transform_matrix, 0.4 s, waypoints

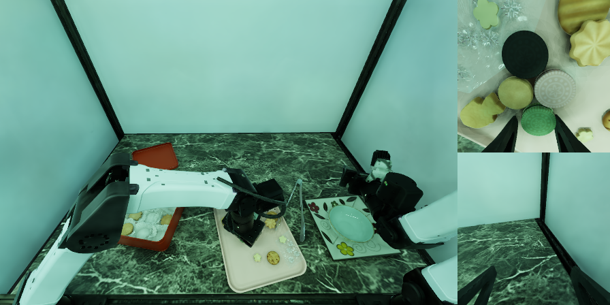R 352 -434 123, 96 -24 -15, -24 -97 -2, 94. L 187 -39 18, 10 -7 -99, -60 -80 -1, 48. Camera -87 1 580, 76 1 -65, 0 -100 -1
right matrix: 0.141 -0.244 0.959 0.352 -0.051 -0.970 -0.239 -0.434 0.989 -0.015 -0.150 0.123; gripper: 0.094
left matrix: 0.792 -0.602 0.103 0.187 -0.598 -0.799 -0.070 -0.039 0.125 -0.006 -0.992 0.018; gripper: 0.048

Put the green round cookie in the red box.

right matrix: 0.140 -0.243 0.960 0.352 -0.051 -0.970 -0.238 -0.434 0.989 -0.016 -0.149 0.123
left matrix: 0.792 -0.602 0.105 0.188 -0.597 -0.799 -0.076 -0.041 0.129 -0.002 -0.992 0.018; gripper: 0.047
